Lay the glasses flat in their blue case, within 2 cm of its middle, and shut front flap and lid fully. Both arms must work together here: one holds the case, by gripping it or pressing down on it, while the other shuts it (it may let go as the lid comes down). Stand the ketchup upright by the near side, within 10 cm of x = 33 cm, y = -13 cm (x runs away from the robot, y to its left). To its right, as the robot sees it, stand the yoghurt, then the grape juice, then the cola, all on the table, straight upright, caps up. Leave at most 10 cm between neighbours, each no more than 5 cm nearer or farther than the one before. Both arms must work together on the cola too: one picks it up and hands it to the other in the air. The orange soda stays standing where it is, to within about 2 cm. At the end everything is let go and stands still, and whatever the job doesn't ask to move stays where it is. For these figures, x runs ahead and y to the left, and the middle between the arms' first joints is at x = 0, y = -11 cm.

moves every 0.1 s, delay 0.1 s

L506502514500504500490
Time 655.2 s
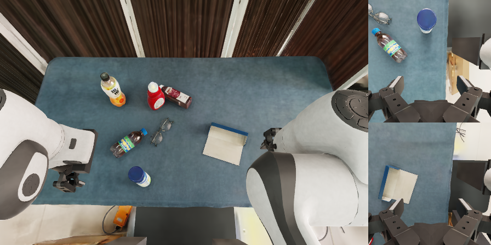C567 R556643278501600500502500400085e555558160 L432646277500600495497495400085e430557163

L512504527500508500490
L517506539500511500493
L521509547499513500500
L522511551498514499500
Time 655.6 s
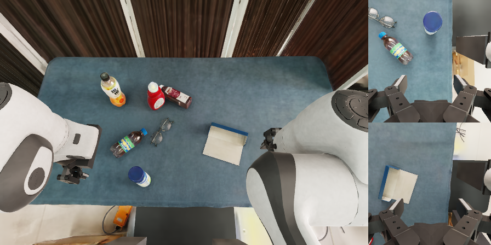C567 R556643278501600500502500400085e555558160 L435646283500600498491498400075e429555167

L523512552497514499500
L522513553497514499500
L523512553498514499500
L523512553498514499500
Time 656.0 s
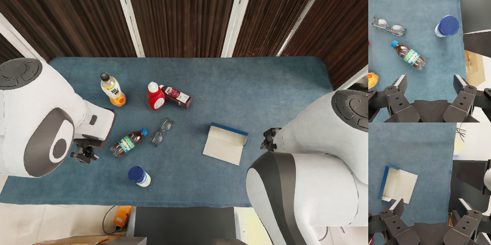C567 R556643278501600500502500400085e555558160 L439647294499600498479498402075e429551180

L523511553498514499500
L523511553498514499500
L523511553498514499500
L524512553499514499500
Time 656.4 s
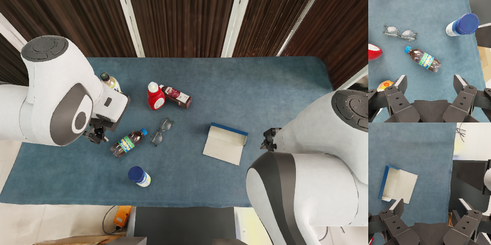C567 R556643278501600500502500400085e555558160 L446649309499600499465499406075e431550197

L524512554499514499500
L524512553499514499500
L523512554499514499500
L523512554499514499500
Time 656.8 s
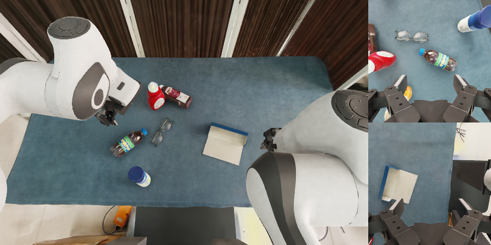C567 R556643278501600500502500400085e555558160 L452651322500600499453499412075e433551211

L523512554499514499500
L523513554499514500500
L523513554499514500500
L523512554498514500500
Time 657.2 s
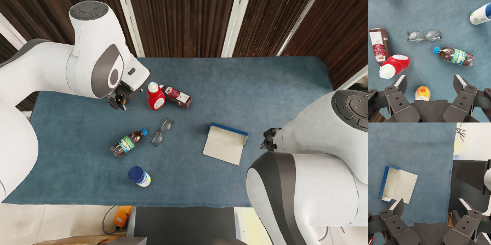C567 R556643278501600500502500400085e555558160 L458653336500600501442501419075e436554224

L522512553498514501500
L520511552498514501500
L518511548498513501500
L514509539498511501500
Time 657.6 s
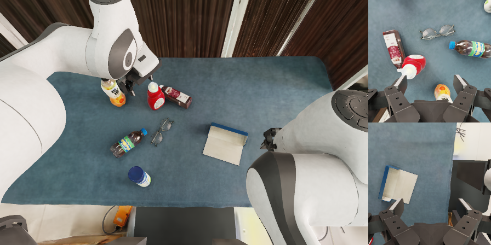C567 R556643278501600500502500400085e555558160 L464656350501600502432502427075e438560236

L510514530498509502500
L507517523498507502500
L505519517498506502500
L505518514498505502500
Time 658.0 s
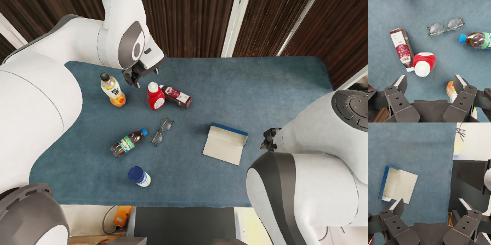C567 R556643278501600500502500400085e555558160 L467659358502600502427502432075e440565244

L504515512498504502500
L504513511498503502500
L503511511499503501500
L503511510499503501500
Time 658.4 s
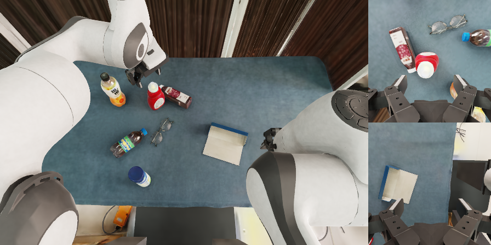C567 R556643278501600500502500400085e555558160 L468663360501600501425501434075e440568247

L502511510499504501500
L502510509499503501500
L502508508499503501500
L502506507
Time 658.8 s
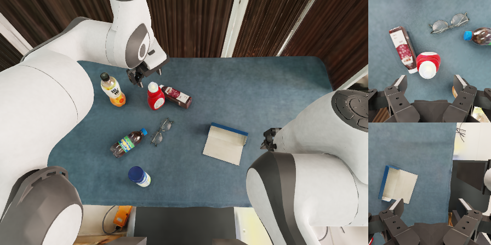C567 R556643278501600500502500400085e555558160 L469665362501600500424501435075e441569249

L501505506
L501504505
L501504504
L500504503
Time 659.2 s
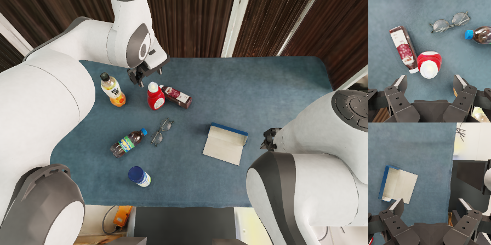C567 R556643278501600500502500400085e555558160 L469665362501600500424501435075e441570250

L500503502
hold
hold
hold
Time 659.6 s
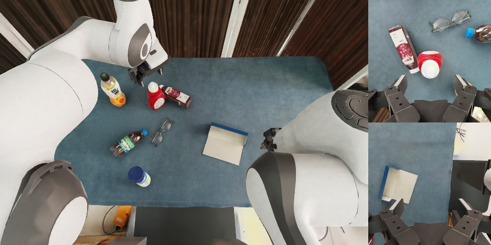C567 R556643278501600500502500400085e555558160 L469666363500600500423500436075e441571251

L500498499
L500499498
hold
hold
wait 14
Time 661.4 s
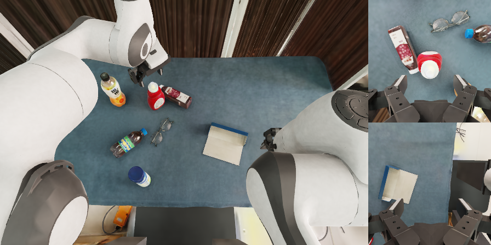C567 R556643278501600500502500400085e555558160 L469666363500600499423500436075e441571251

hold
hold
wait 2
L500515502
L500530502
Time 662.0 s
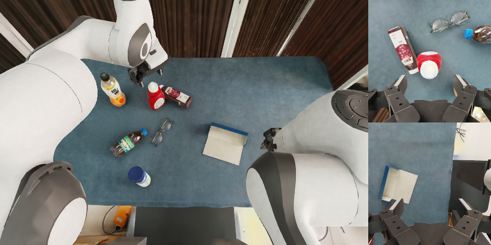C567 R556643278501600500502500400085e555558160 L469666363500600499423500436075e441571251

L500530503
L500537505
L500540507
L500536508
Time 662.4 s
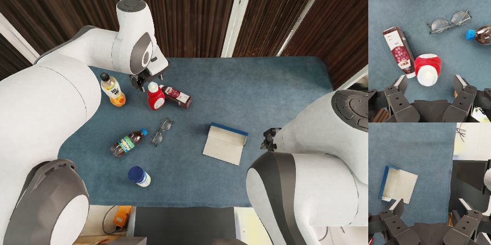C567 R556643278501600500502500400085e555558160 L469673361500600499423499437075e441572252

L500533508
L500522508
L500513508
L499506508502499500460
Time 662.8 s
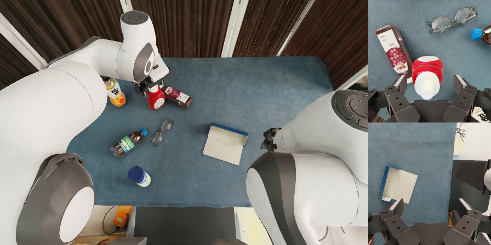C567 R556643278501600500502500400085e555558160 L469682361500600498423499437075e442574254

L499504508502499501460
L499504506501499501460
L500504505500499500460
L500503504500499500460
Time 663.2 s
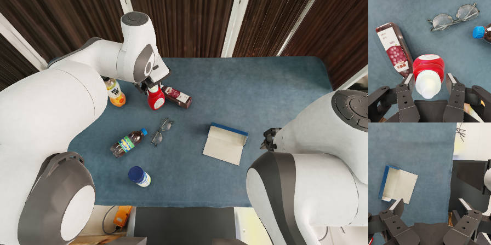C567 R556643278501600500502500400085e555558160 L469682362500600500423500437047e442575255

L500502503500499500460
L500504501499500500463
L500504501499500500463
L499504500499500500463
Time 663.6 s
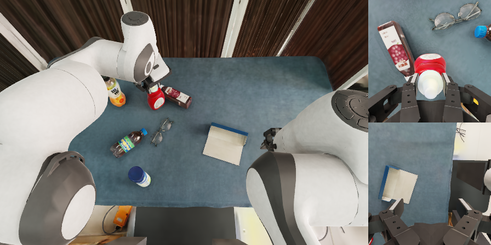C567 R556643278501600500502500400085e555558160 L469682363500600501423501436037e442575255

L499503500
L499503500
L499503500
L499503500
L501481494499501500490
L502459488
L505453475499504500490
L508447463500506500490
L511448452500508500490
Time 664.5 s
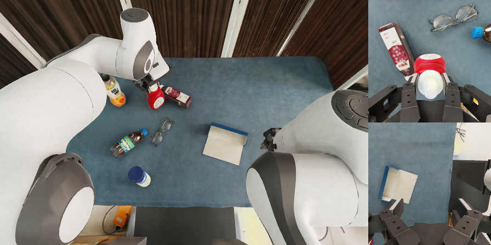C567 R556643278501600500502500400085e555558160 L470678362500600500423500436037e442573253

L508459454500507500490
L507467448500507500490
L506472444500508500490
L507474439500509500490
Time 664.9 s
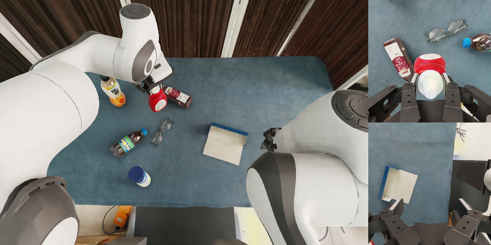C567 R556643278501600500502500400085e555558160 L473670353500600500420500440037e441566245

L506476449501508500490
L507478448501508500490
L508480447502508499490
L509482443502509499490
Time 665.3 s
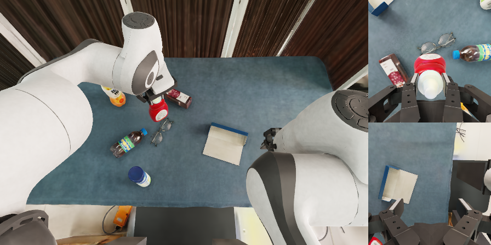C567 R556643278501600500502500400085e555558160 L475667341499600498417498445037e441561237

L507484451502507499490
L507484449502507498490
L507485447503508498490
L508486442503508498490
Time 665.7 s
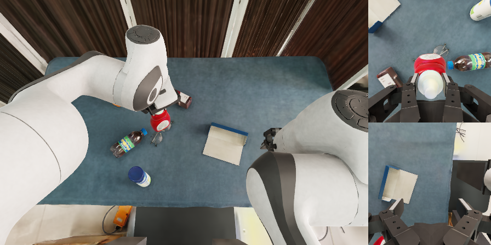C567 R556643278501600500502500400085e555558160 L478666330498600498414497450037e440556228

L507487450502507497490
L508487448502507497490
L508487447502507497490
L508488443502508498490
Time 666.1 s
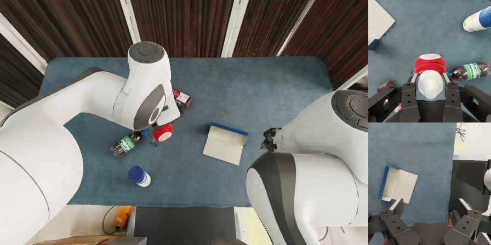C567 R556643278501600500502500400085e555558160 L480666318498600498411497455037e439553219

L507488451502507498490
L507491449503507498490
L507493448503507497490
L507496444502508497490
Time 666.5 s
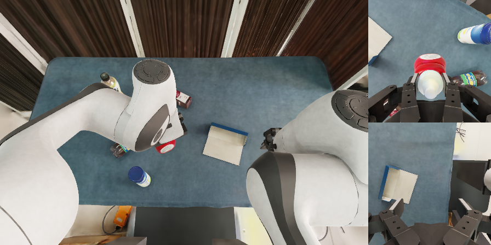C567 R556643278501600500502500400085e555558160 L483666306498600498409497460037e438551210

L504495452502506497490
L504498452502507497490
L504501452503507497490
L506505447503508497490
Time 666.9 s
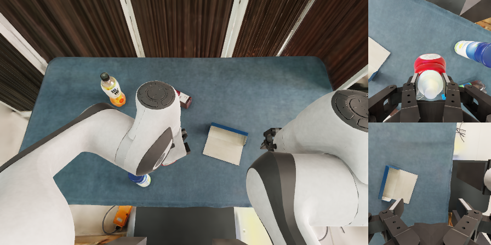C567 R556643278501600500502500400085e555558160 L486667294498600498406497465037e437550202

L504504455502506498490
L503508458502506498490
L502511463502505498490
L502513466503505497490
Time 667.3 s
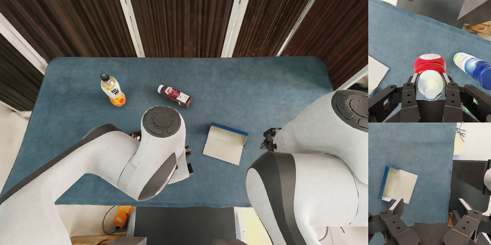C567 R556643278501600500502500400085e555558160 L489671283498600498405497470037e436550197

L501513469502505497490
L499512476502504498490
L498510483502503498490
L497508489502502498490
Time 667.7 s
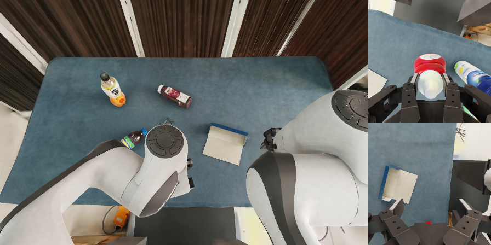C567 R556643278501600500502500400085e555558160 L490677277498600498404498473037e436550195

L498507492502501498490
L499507493
L500508493
L500508493
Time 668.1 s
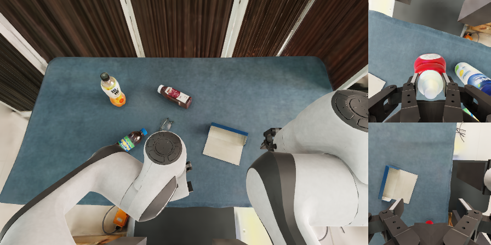C567 R556643278501600500502500400085e555558160 L489680275498600499404498474037e436550195

L499508494
L499505494
L499502495
L499501495
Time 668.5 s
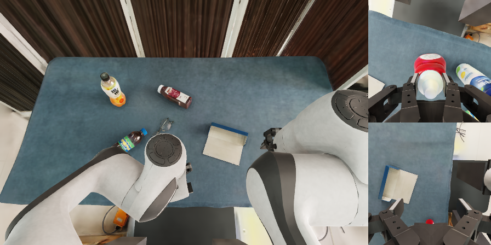C567 R556643278501600500502500400085e555558160 L489682275499600499403498474037e437550197

L499501495
L499501495
L499501495
L499501495
L499501495
L499501495
L499501496
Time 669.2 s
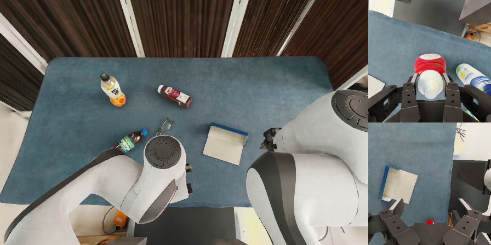C567 R556643278501600500502500400085e555558160 L489682275499600500403499474037e437550196

L499501496
L499501497
L500501497
L500501498
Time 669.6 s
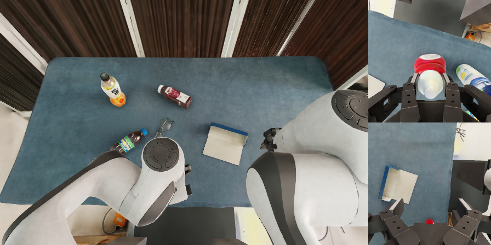C567 R556643278501600500502500400085e555558160 L489682274500600501403500474037e436550195

L500501498
L500501498
R515500500 L500501498499500500538
R530500500 L500501498499500500538
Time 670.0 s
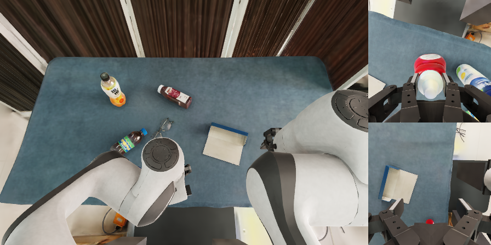C567 R556643278501600500502500400085e555558160 L489682274500600501403500474037e436550195

R539500500 L500501498499500500538
R548500500 L500499501500500500530
R551500500 L499498503500500500521
R548500501 L499497504500500500512
